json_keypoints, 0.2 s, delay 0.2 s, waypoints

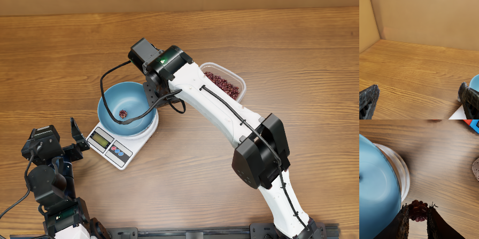R 371 71 129, 16 8 -98, 28 -96 -3, 17. L 275 344 180, 95 27 -17, 27 -96 0, 90. Camera 31 28 897, 34 0 -94, -3 -100 -1
{"right": {"points": [351.1, 60.9, 247.5, 365.4, 88.5, 130.1, 375.9, 53.1, 128.9]}, "left": {"points": [161.5, 311.5, 201.0, 290.1, 290.9, 180.2, 260.3, 396.4, 180.4]}}

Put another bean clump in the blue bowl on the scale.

{"right": {"points": [318.4, 110.3, 276.6, 337.8, 152.6, 164.6, 355.6, 123.7, 162.0]}, "left": {"points": [160.9, 312.1, 200.5, 289.5, 290.6, 180.3, 260.5, 396.3, 180.5]}}
